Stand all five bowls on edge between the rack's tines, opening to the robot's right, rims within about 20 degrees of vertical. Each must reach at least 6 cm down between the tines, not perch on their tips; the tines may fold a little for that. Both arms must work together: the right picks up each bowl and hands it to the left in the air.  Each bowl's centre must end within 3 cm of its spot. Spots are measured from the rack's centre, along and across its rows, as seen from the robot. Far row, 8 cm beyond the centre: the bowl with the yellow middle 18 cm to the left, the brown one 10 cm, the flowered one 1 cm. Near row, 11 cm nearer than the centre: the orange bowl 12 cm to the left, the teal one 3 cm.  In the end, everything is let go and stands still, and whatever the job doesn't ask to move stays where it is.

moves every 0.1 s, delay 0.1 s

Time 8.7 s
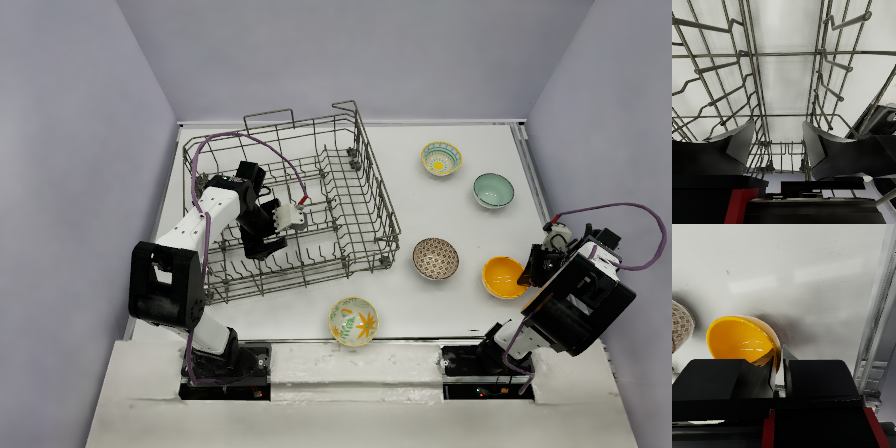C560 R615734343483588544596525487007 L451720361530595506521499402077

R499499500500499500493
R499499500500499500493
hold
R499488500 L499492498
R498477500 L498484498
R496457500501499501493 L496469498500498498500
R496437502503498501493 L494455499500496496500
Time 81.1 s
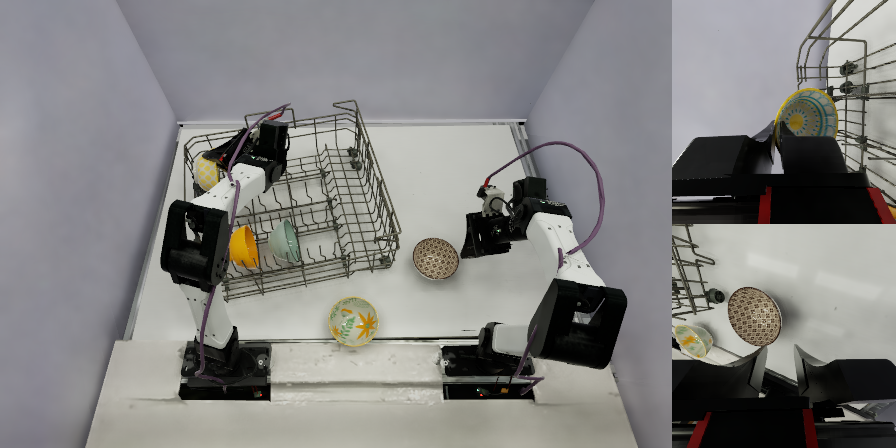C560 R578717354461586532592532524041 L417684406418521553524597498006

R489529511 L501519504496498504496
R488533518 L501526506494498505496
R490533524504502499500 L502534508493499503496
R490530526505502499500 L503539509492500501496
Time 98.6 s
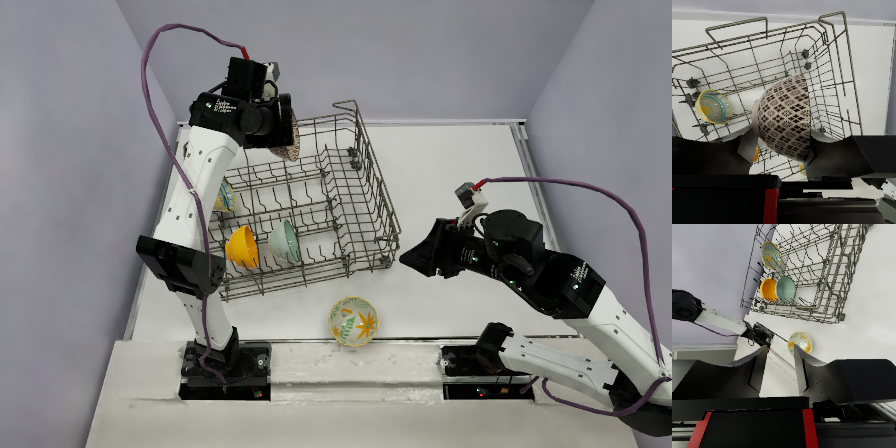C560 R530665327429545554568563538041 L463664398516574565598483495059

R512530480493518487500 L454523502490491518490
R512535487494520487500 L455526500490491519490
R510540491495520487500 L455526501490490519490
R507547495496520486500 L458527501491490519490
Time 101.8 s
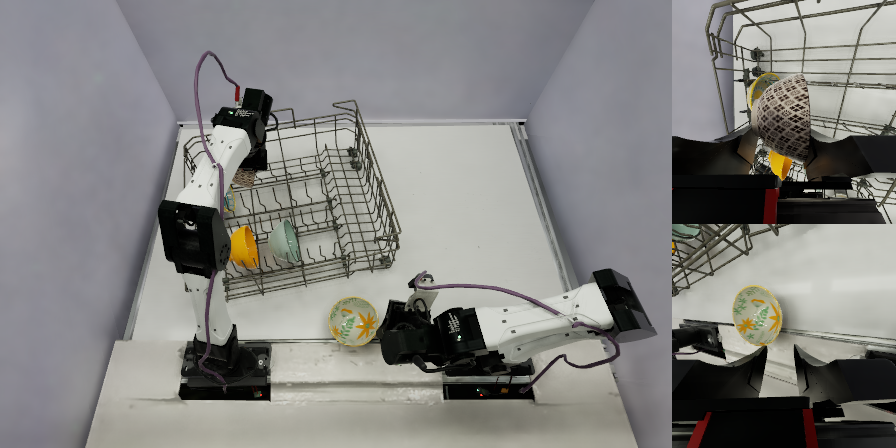C560 R525720307467576556592539501041 L434696402460581542591532524059

R505501503
R502500502
R501499502
hold
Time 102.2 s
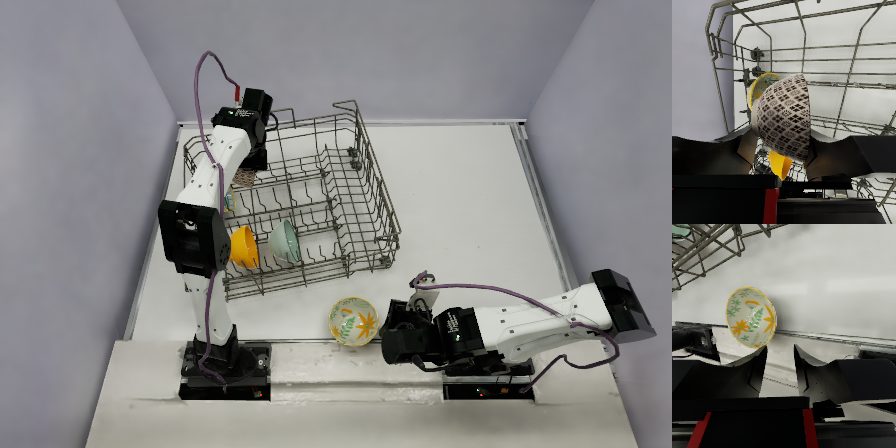C560 R527721308469577556593537501041 L434696402460581542591532524059

hold
hold
hold
hold
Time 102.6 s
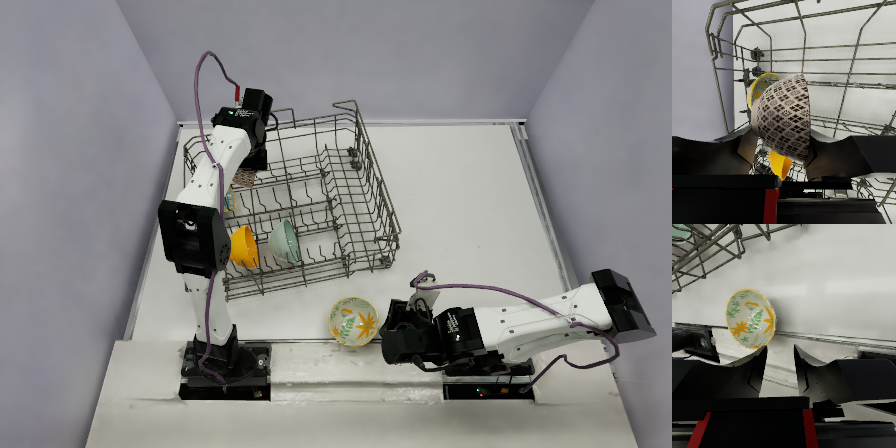C560 R527721308470576557593536501041 L434696402460581542591532524059

hold
R493507506 L502507502499501499490
R488514512 L503515504497502499490
R483523519 L504523505495502500490
R478527521 L503528505493502500490
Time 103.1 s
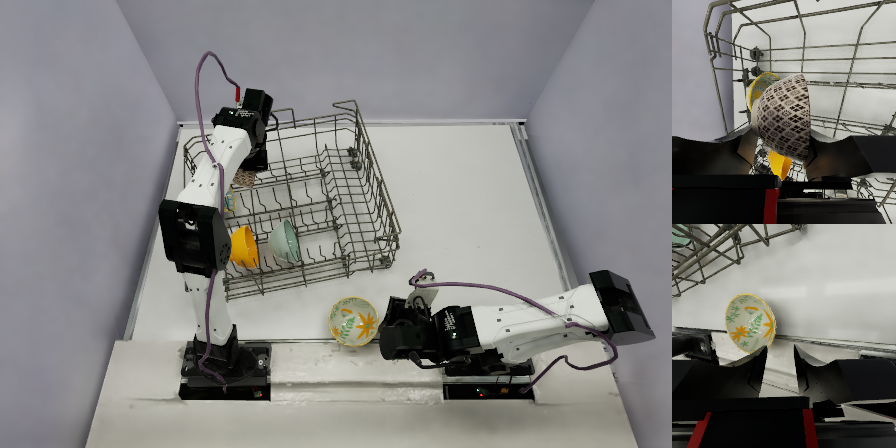C560 R526723311472576559593536499041 L434697403460582541592533523059

R475526518498496503500 L504528504493502500490
R473522514497495505500 L504524504495502499490
R473514509497494507500 L504518503496502499490
R477507503497494507500 L503516503497501499490
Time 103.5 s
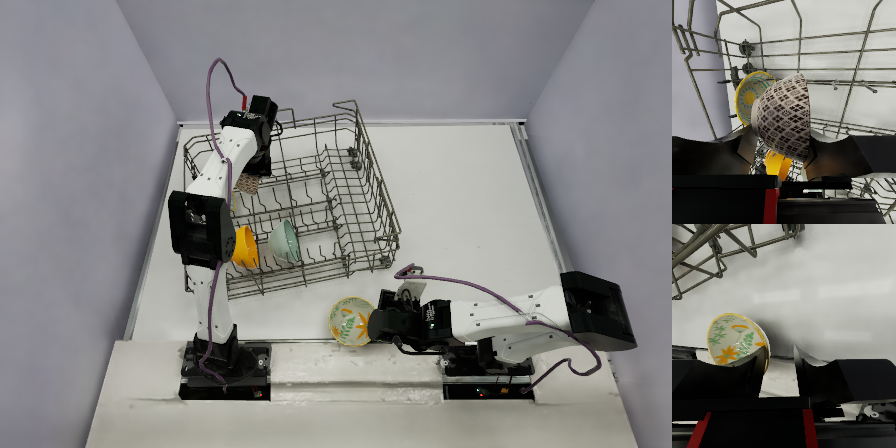C560 R524732319476577560595531497041 L435705404460585536592535520059

R482501498498495506500 L503517502496501499490
R486498496498495505500 L503518502496501499490
R490499496498496504500 L503514501497501499490
R492500495497496503500 L502510501
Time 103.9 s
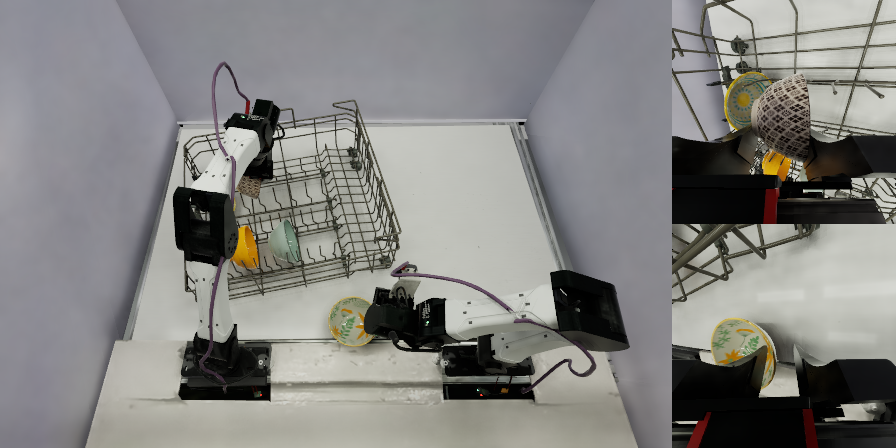C560 R521734320473576559594534499041 L435710404460586532592535519059

R493500495497497503500 L501509501498501499490
R494500496498498502500 L501510500
R497500498 L501513499497501500490
R498500499 L500513499497501500490
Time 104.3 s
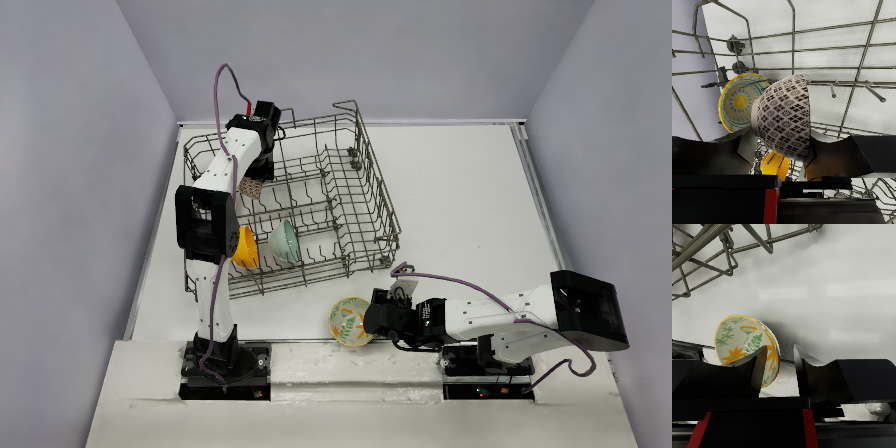C560 R519734319470576557593536501041 L436711404461586531592535518059

L500511499497501500490
L500508499
L500507499
L500505499
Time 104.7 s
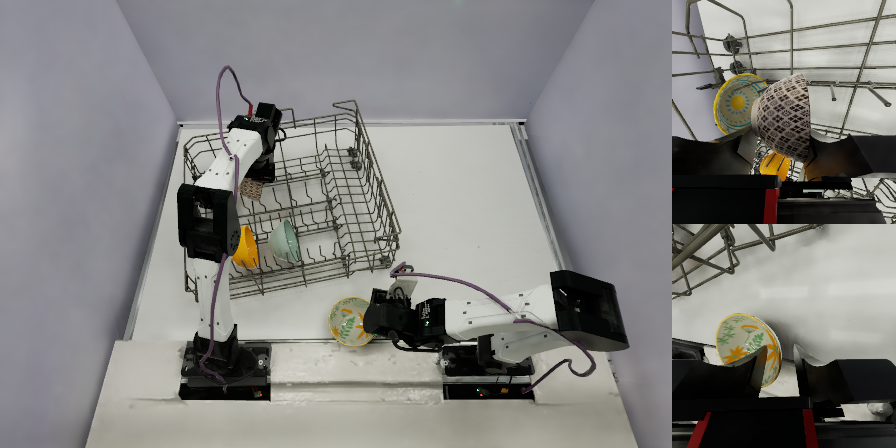C560 R519734319469576557593537501041 L436713404460587530592536517059

L500504499
L500503499
L500503499
L500503499
L500503499
L500503499
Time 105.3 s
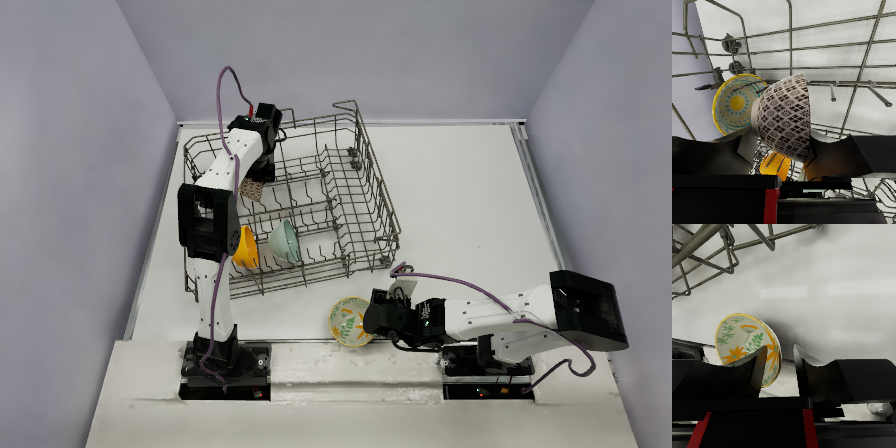C560 R519734319469577557593537501041 L436714404461587530592536517059

L500503499
L500503499
L500502499
L500502499
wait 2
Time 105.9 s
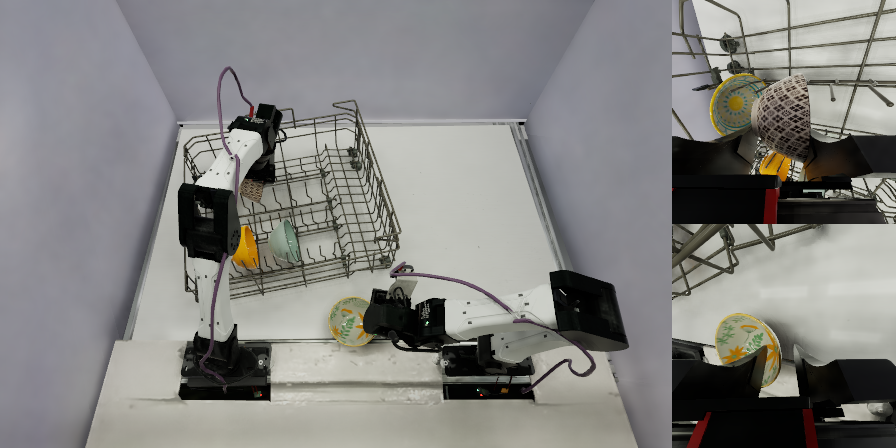C560 R519734319469577557593537501041 L436714404461587530592535516059

hold
hold
hold
R500500500500500500460 L499499500500499500514
R500500500500500500460 L499499500500499500514
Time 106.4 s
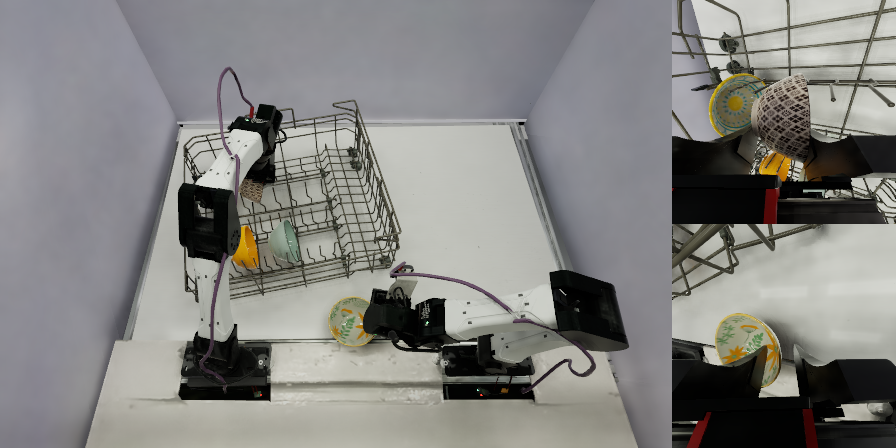C560 R519734319469577557593537501035 L436715404461587529592535516059

R501500500500500500472 L499499500500499500513
R502501500500500499495
R502501500500500499495
R502501500500500499495
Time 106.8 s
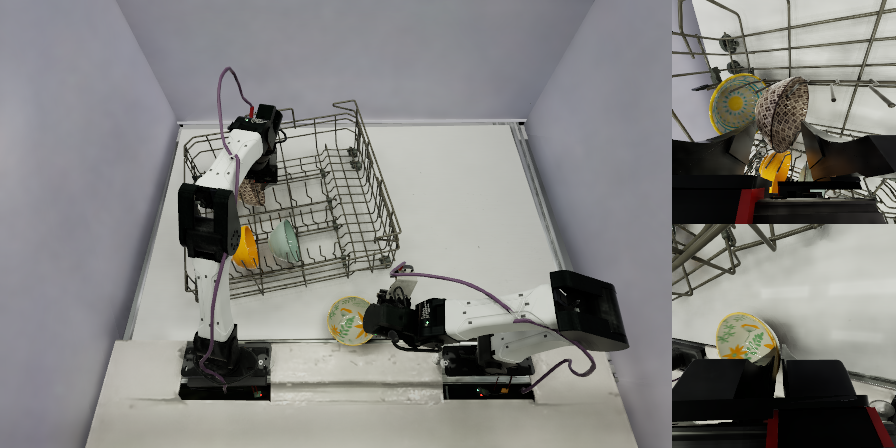C560 R518733319469576557593537501005 L436715404461587529592536516072

hold
R502489500500499500495 L502492498
R502477500501499501495 L503484497
R503455500503497503495 L506470495500501500500
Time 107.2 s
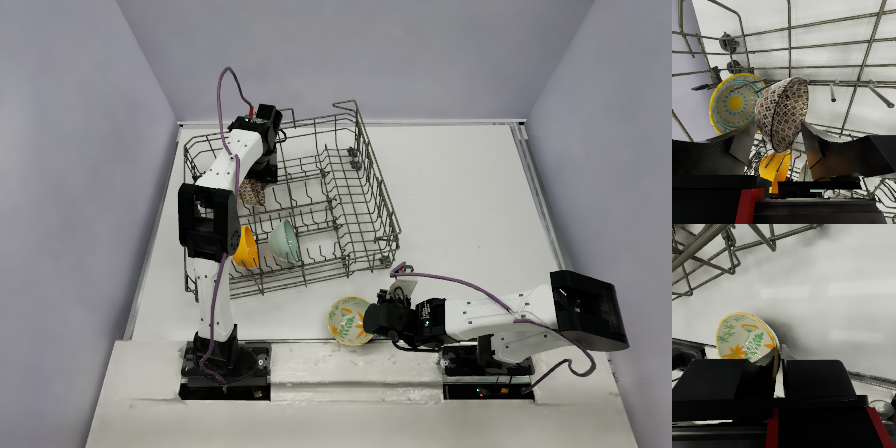C560 R519733319470577557593536501005 L436714404461587530592535517072

R499435501505496507495 L508460492
R494417502507495512495 L512450488500502498500
R494410503509494514495 L514445483499503497500
R498411502510493513495 L520446476500505493500
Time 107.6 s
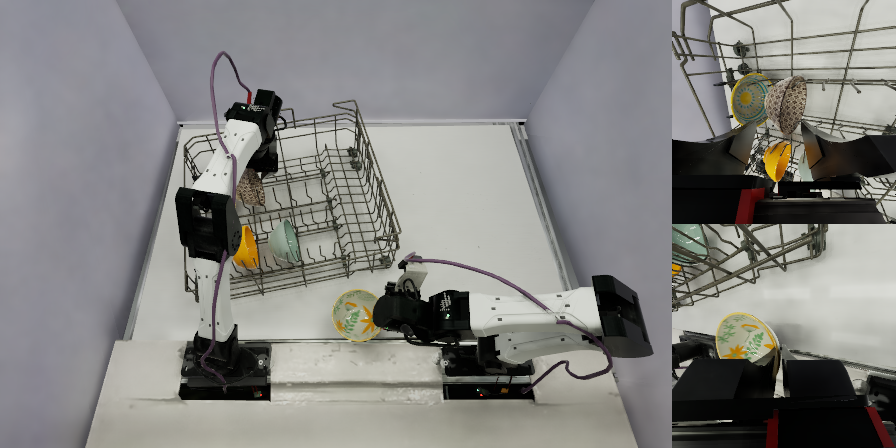C560 R521717319465574558591540504005 L438701405463586534593533518072

R501414502511493512495 L526451470501508489500
R502424505511493511495 L529463467501509487511
R502432508511493511495 L529462468503509486511
R502439510510494511495 L527461472506508485508
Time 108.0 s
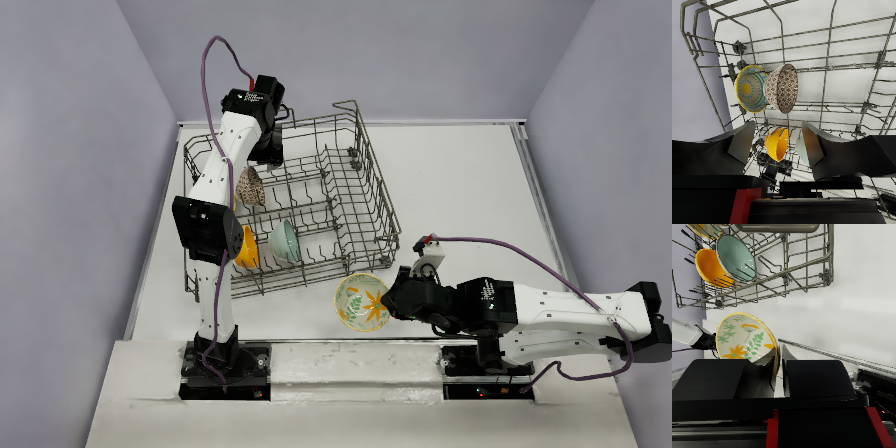C560 R522695319454565561587548514005 L445690401471588537596526513078

R499450509508495510495 L520471477504506488500
R499443517509494514495 L525473476504508487500
R499437523511491518495 L531472474505509485500
R500434529512489521495 L537468470507511482500
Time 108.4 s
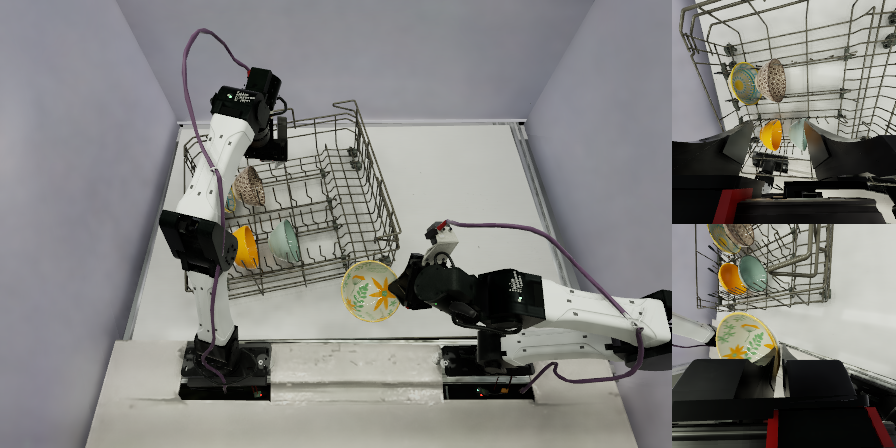C560 R526684323451559564585549521005 L450681396483588544599514510082

R496431530514486524495 L540460468510512479500
R490434528515483524495 L540457470512512478500
R487437528516481524495 L541458474513512478500
R481444517515481521495 L533471483510510483500
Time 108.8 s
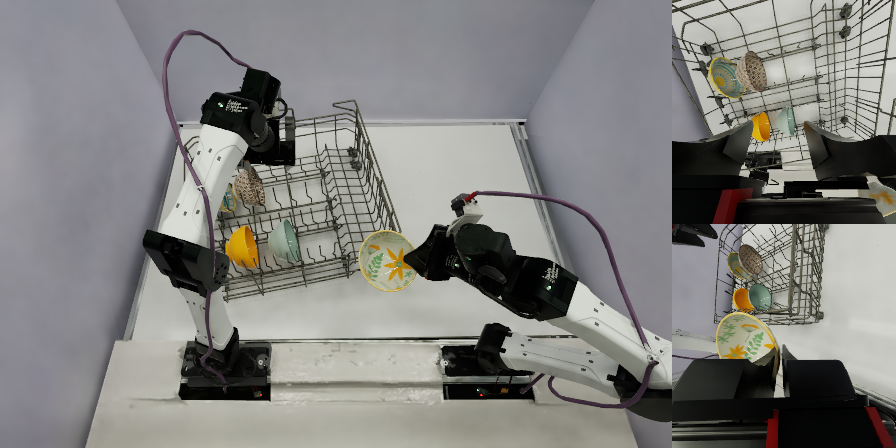C560 R533675335445550567580556523005 L460671387502586551600497501082

R482444518517480522495 L533474484509510483500
R483445521519479522495 L534473484509510482500
R484450518517482520495 L529477486508508485500
R488454524519483519495 L532470483510510483500
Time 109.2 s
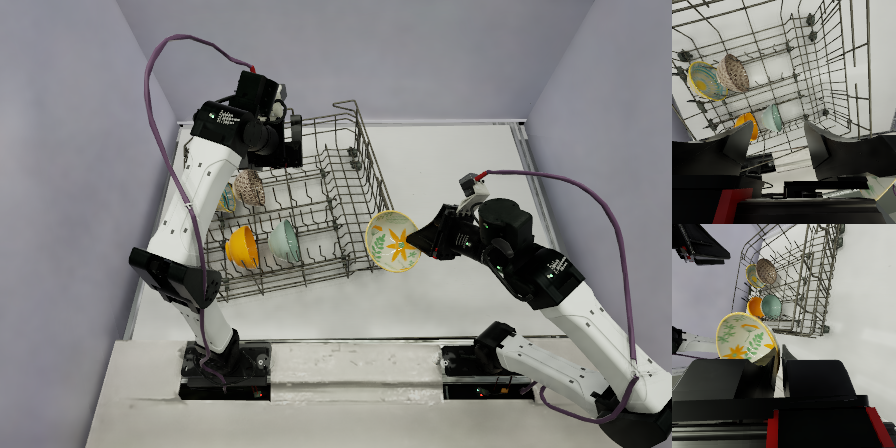C560 R534669344437541566572563530005 L468665382517581556598484493082

R486457523520481518495 L534466481511510482500
R487461518518482516495 L529472485510509485500
R492461525520484516495 L532469483510510483500
R490460525522482516495 L534467482511510482500
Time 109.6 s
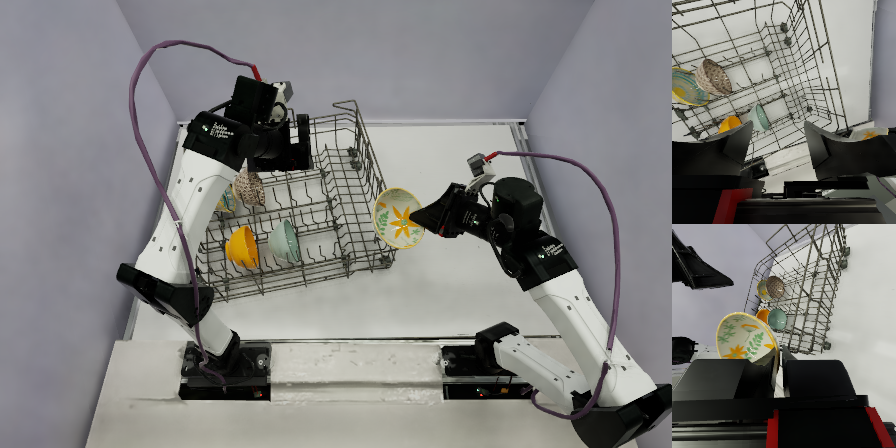C560 R535666354430531564564568536005 L475658378530574560595473485082

R490462517521484514495 L528473485509509485500
R492461523522486514495 L531470482511510483500
R491460524523485514495 L533466481512511481500
R489460532524484515495 L537464479512512480500
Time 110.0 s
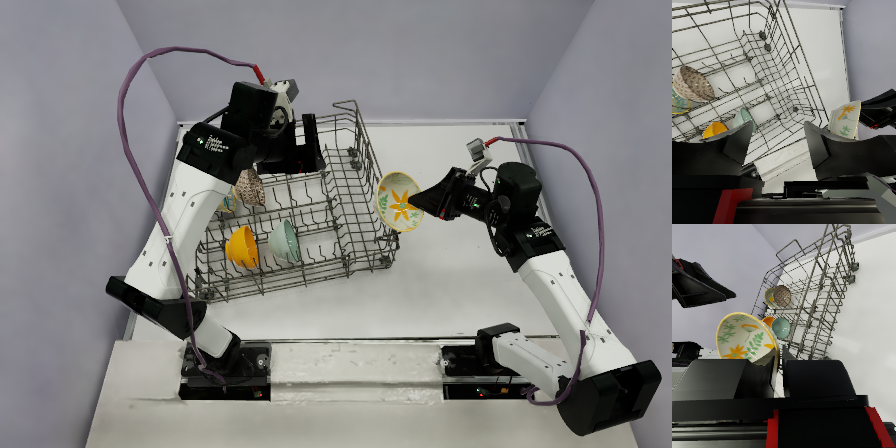C560 R535665363424521561555571544005 L482653373543566562590463478082

R490463538523486516495 L539459477514512478500
R485465535522486515495 L529466485511509483500
R481461531524486515495 L519476491508507488500
R477458528524487514495 L511482497506505492500
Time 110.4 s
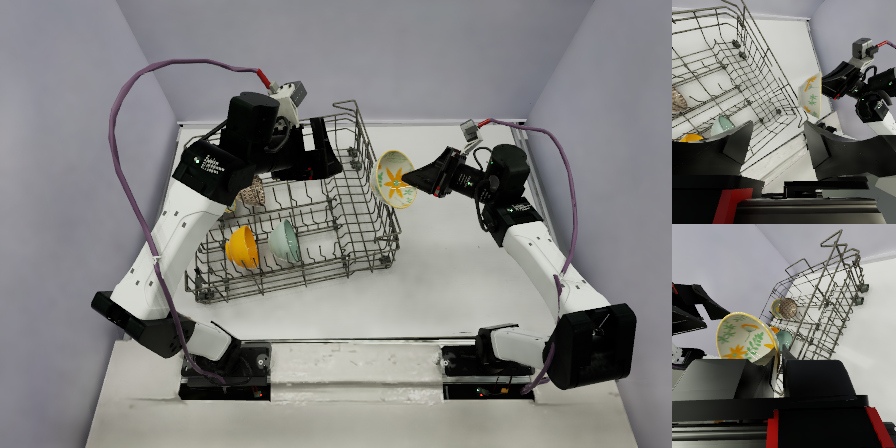C560 R533666378419509557544573551005 L490646367556554563582452468082

R474457528525488513495 L508488498505504495500
R471453523524489511495 L507490498504504496500
R470452516524490510495 L506491498504503496500
R473454509522491509495 L505492497503503497500
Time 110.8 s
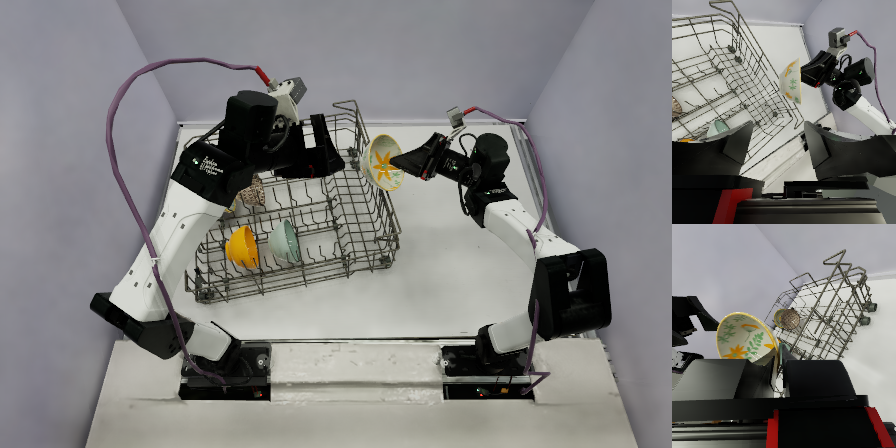C560 R527668391416499554536573558005 L492644368559550563580450466082

R481457502520493508495 L503494497503502498500
R485461500517495507495 L502495497
R486463499516495506495 L500497498
R485463500515496506495
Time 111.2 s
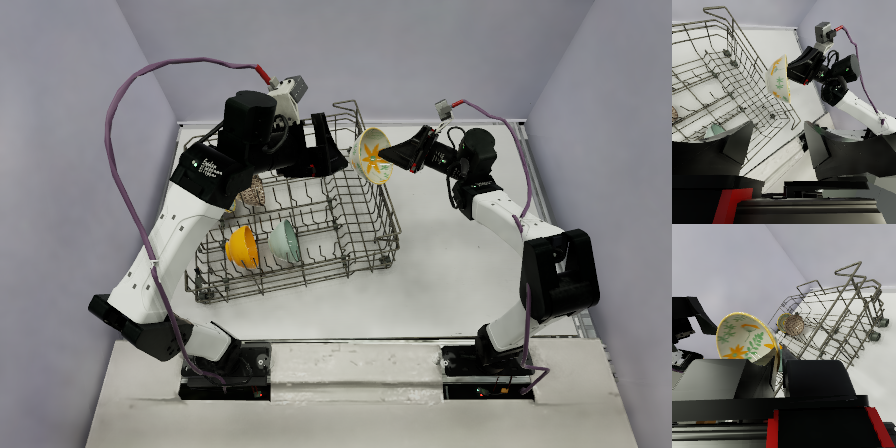C560 R522666394414494550532571563005 L493643367561547563578449463082

R486465500515496505495 L499502500
R488467500514497505495 L499503501
R489467500514497505495 L499503501
R489466500514497505495 L499502501
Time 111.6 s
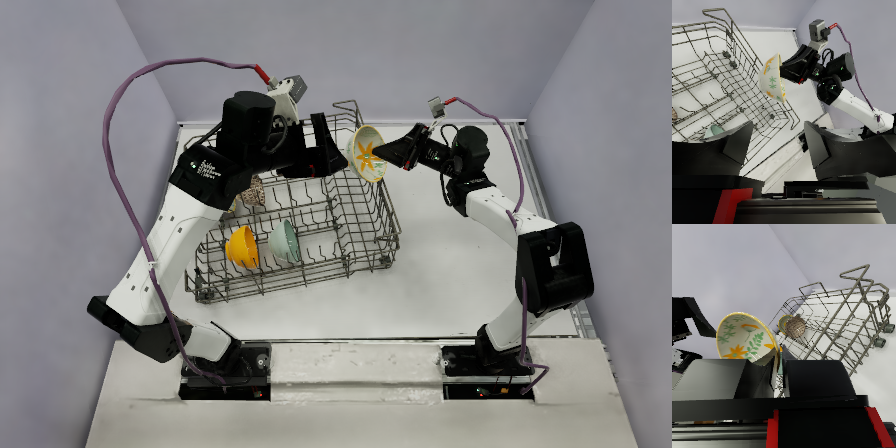C560 R518666396413492549530570565005 L493642367562546563577449462082

R489466500514497506495 L499502500
R491465498514497505495 L499502501
R493465497514497505495 L500502501
R495464495513497505495 L500502501
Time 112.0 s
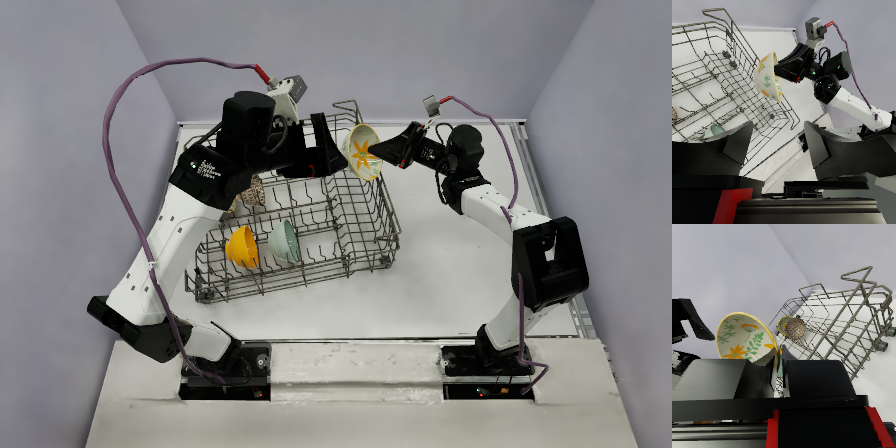C560 R516667397413492548530570565005 L493642367562546563577449462082

R496464495513497505495 L499502500
R496466494513497505495 L499502500
R496466494513497505495
R497469494512497505495 L500502500
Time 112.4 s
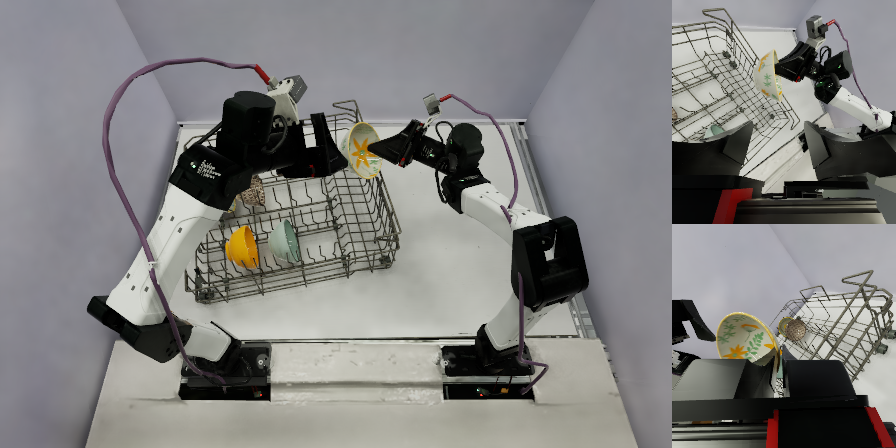C560 R516665397413490548529569567005 L493642367562546563577449462082

R498476494510498504495
R499484495507498503495
R499491496504499501495
R500495497
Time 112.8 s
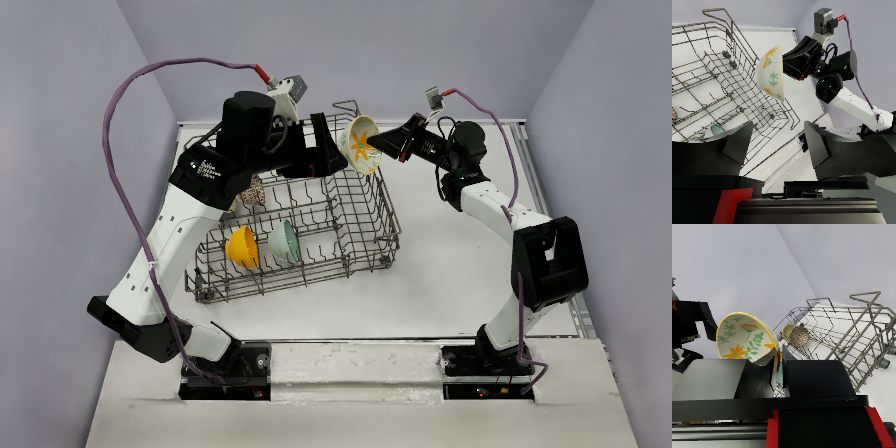C560 R515659397413483545525564572005 L493642367562546563577449462082

R500497498
R501498499
R501498499
R501498499
R501498499
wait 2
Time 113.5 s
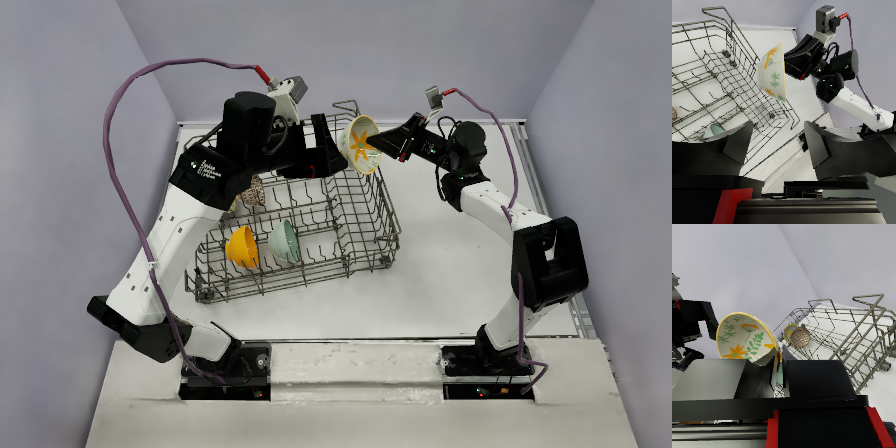C560 R515658396412482545525563573005 L493642367562547563577449462082

hold
R500502501
R500503501
R500503501
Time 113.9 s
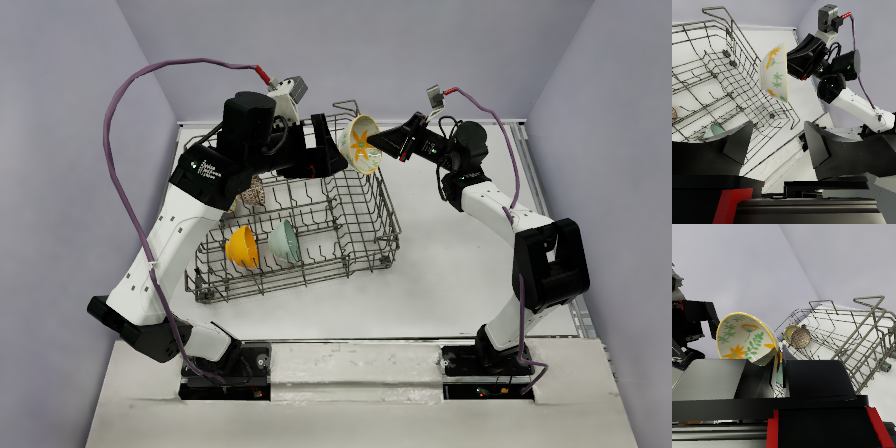C560 R515657396412482545525563574005 L493642367562547563577449462082

R500502501
R500502501
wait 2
L505506507499500499500
L509512514498500498500
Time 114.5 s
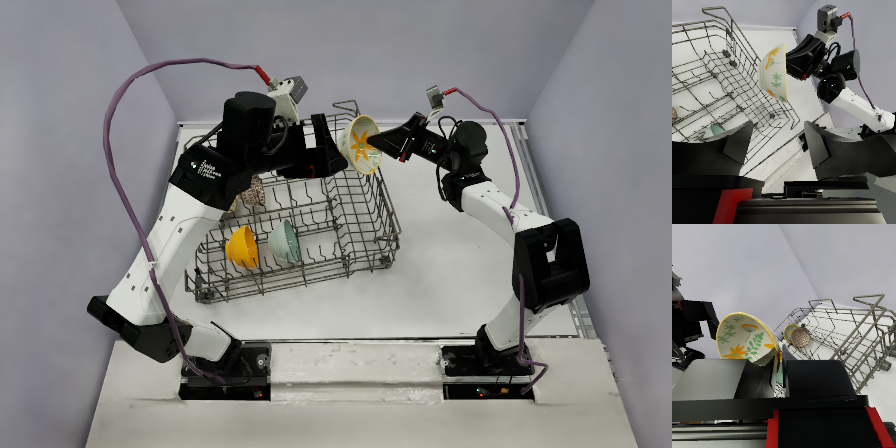C560 R515658396412483545525563573005 L493642367562547563577449462082

L515517521498500497500
L519517526499500496500
L521513528501499495500
L521508528503499494500
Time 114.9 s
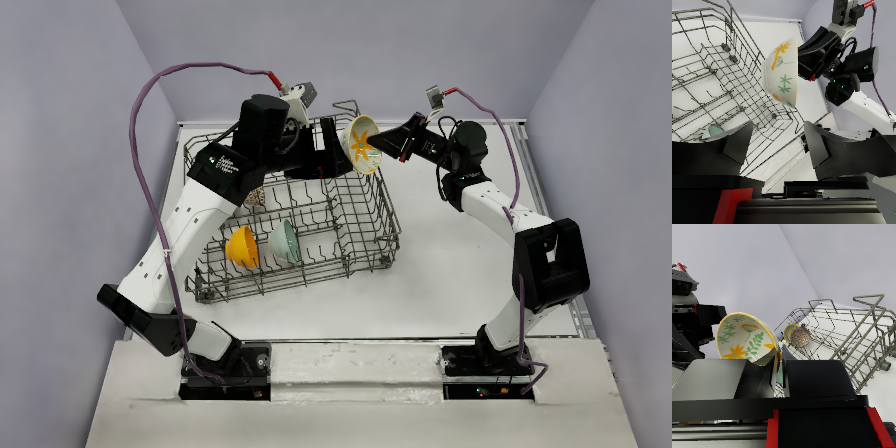C560 R515658396412483545525563573005 L496651371560551561579449465082

L516500521504500494500
L516498520504500494500
L515497518503500495500
L515499518503500495500
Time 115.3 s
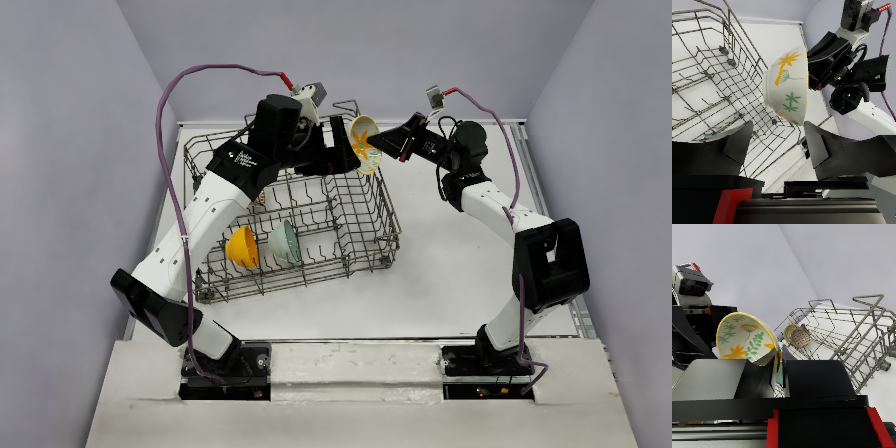C560 R515658396412483545525563573005 L500655377561550562578449465082

L513499514502500496500
L511497512502500496500
L510495510503500496500
L510495511503500496500
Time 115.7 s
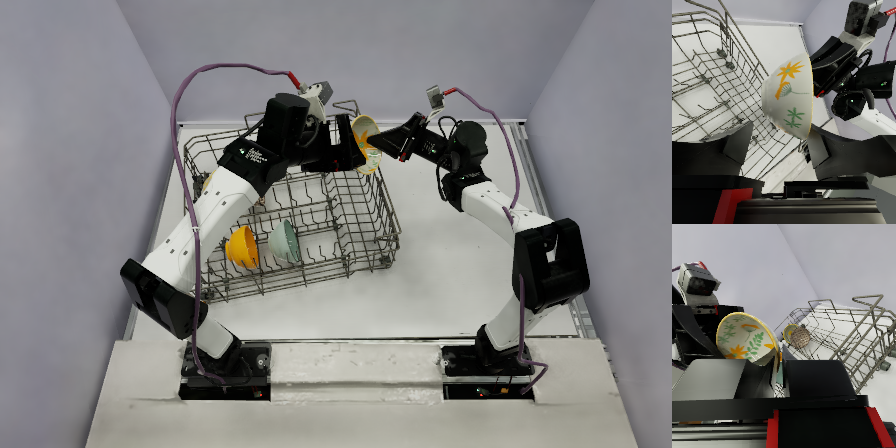C560 R515658396412483545525563573005 L503657381561550561578448465082

L510496511502500496500
L510497511502500496500
L509497510502499496500
L508495509502499496500
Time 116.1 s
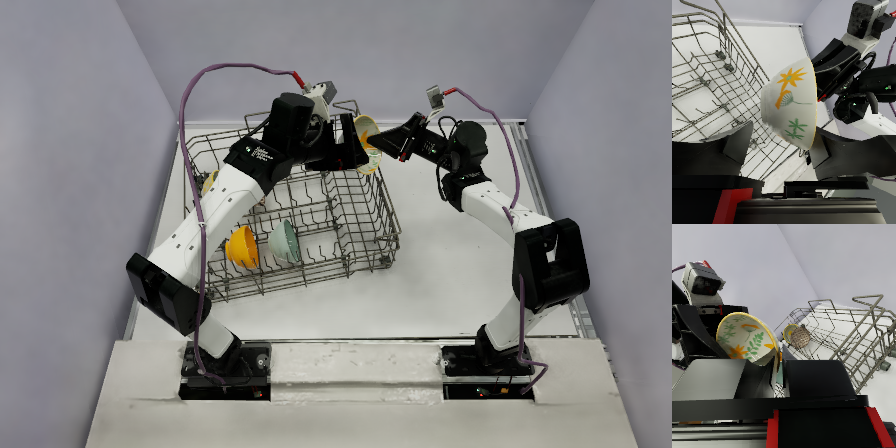C560 R515658396412483545525563573005 L504659383561550561578448464082

L507493507502499496500
L505494506502500496500
L505493505502500497500
L504492504502500497500
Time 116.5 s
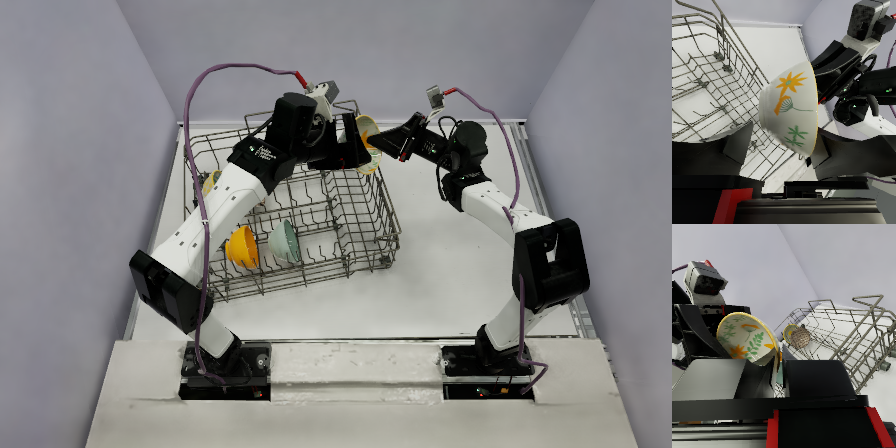C560 R515657396412483545525563573005 L506659384562549561577448464082

L503493504502499497500
L503493504502499497500
L503493503502500497500
L502494502
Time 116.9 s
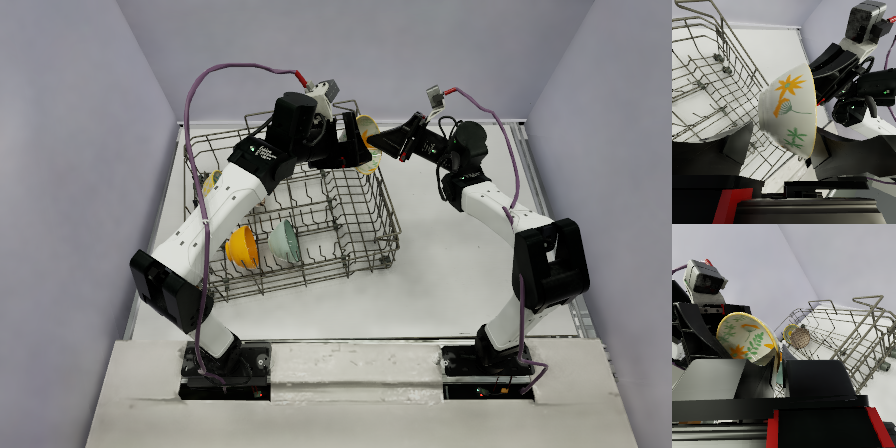C560 R515657396412483545525563573005 L506659384562548562577447464082

L502497502
L501498501
hold
hold
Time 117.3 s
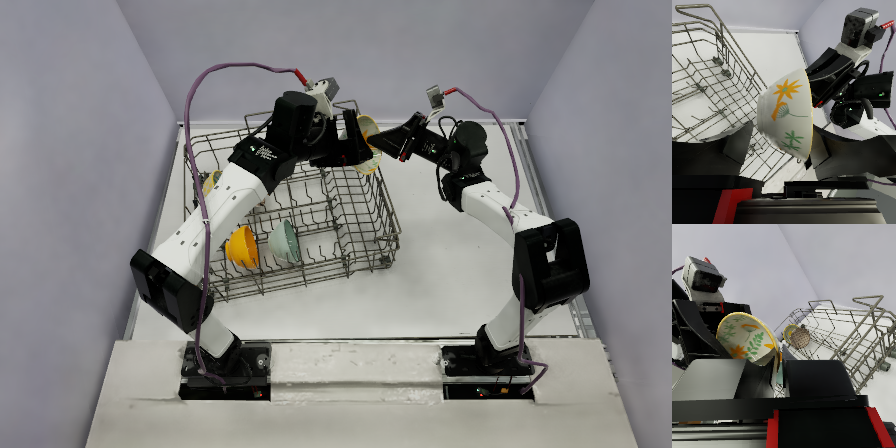C560 R515657396412483545525563573005 L506658385562547563576447464082

hold
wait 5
L500499500500500500460
L500499500500500500460
L500499500500500500460
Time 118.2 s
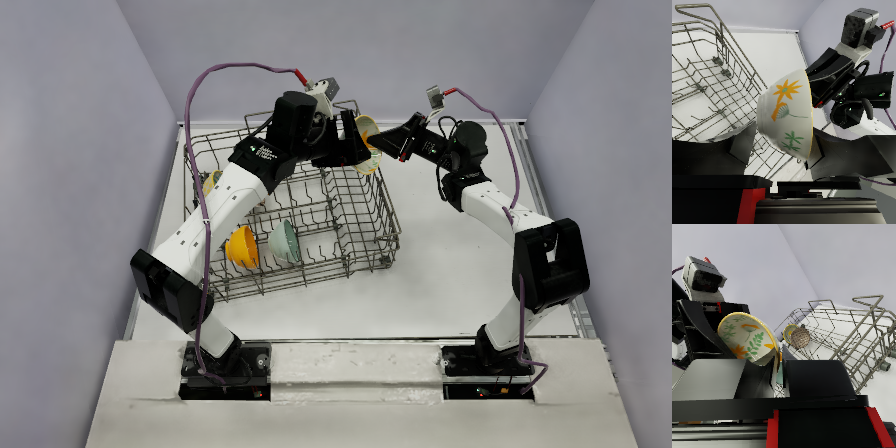C560 R515657396412483545525563574005 L507658385563547562576447463062

L499497500500499499460
L499497501500499499460
L499497500500499499460
R500500500499499500526 L499497500
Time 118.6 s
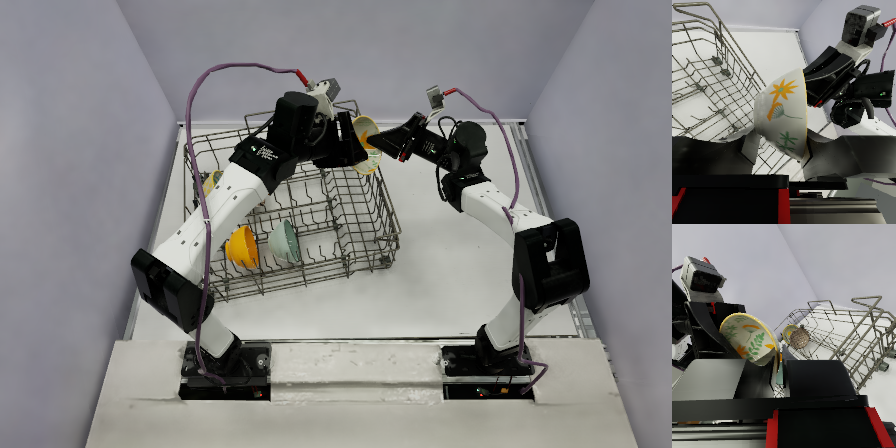C560 R515658396413483545526563574005 L507658385563547562576447463052

R500500500499499500526 L499497500
R500500500500499500522 L499497500
L500496501
R500502500 L500496501
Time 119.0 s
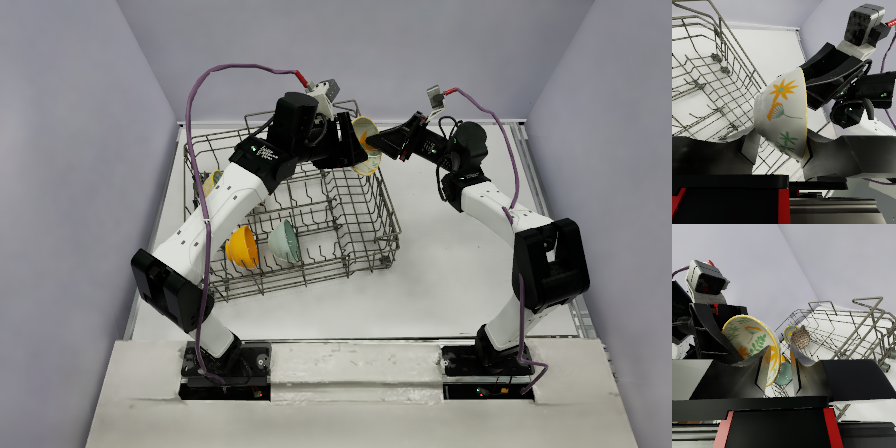C560 R515657396413482545525563574030 L507659384562548562576446465052

R500503500 L500496501
R500503501 L500496501
R505504498499500500513 L500496501
R511505496499500500513 L500496501
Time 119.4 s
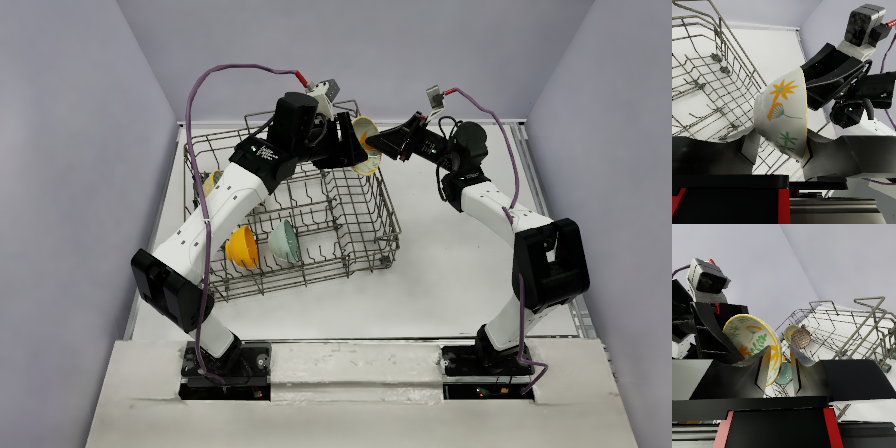C560 R515657396412482544524562574031 L507659384562548562576446465052

R519506492499500500509 L500496501
R527506489 L500496501
R533502486 L491497505501499502490
R533495483 L481498510500497505490
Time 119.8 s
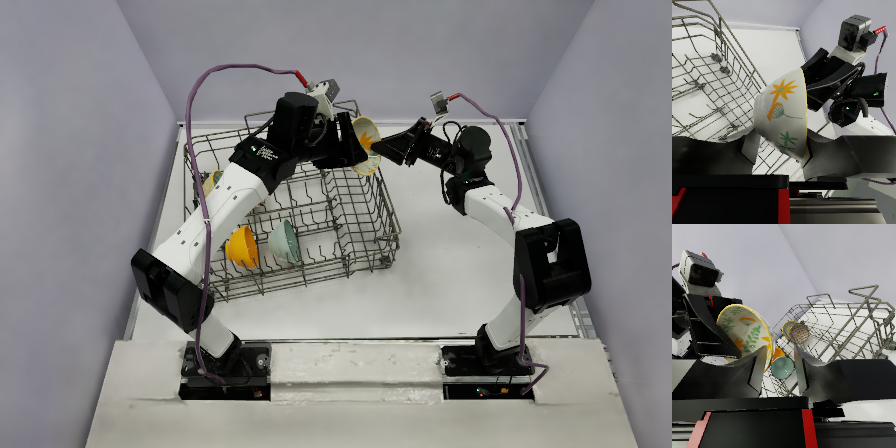C560 R519662395412484545525565572042 L507659384562548562576446465052

R533492482504499501500 L470501515498495509490
R532495483503499500500 L460508519496492512490
R532498484 L456519518493491516490
R532499484 L455528515490490519490
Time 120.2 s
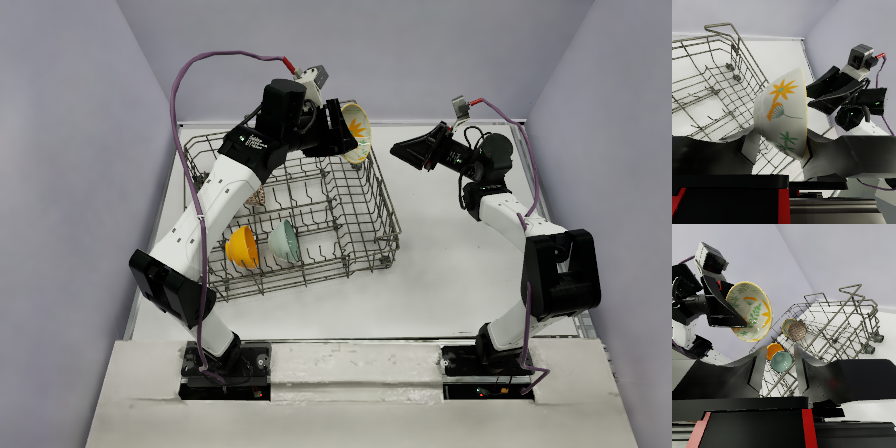C560 R530661392412483545525564573042 L500654390557548567580449468052

R532498484 L456531514489490521490
R532498484 L455532513488489522490
R531498485 L453533512488488523490
R531498485 L452533511488487524490
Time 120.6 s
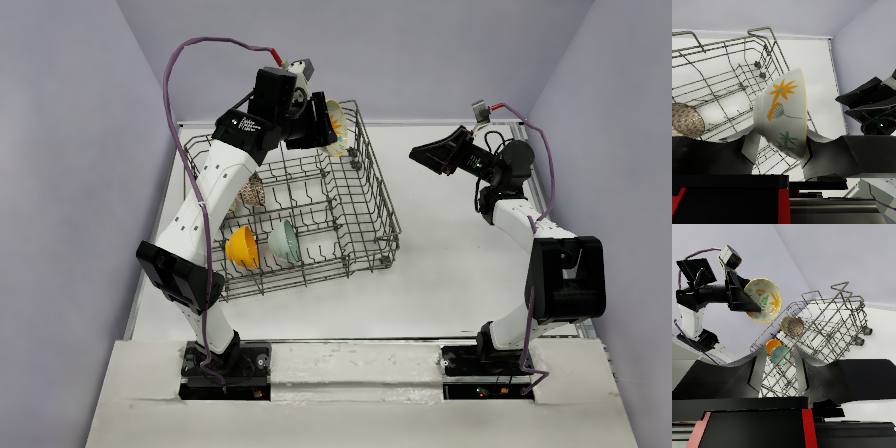C560 R540662390413483545525564573042 L489658396542559569590461479052

R531498486 L451534510487486525490
R531498486 L450534510487485526490
R531499487 L450537509487485526490
R531501488 L450540506486485526490
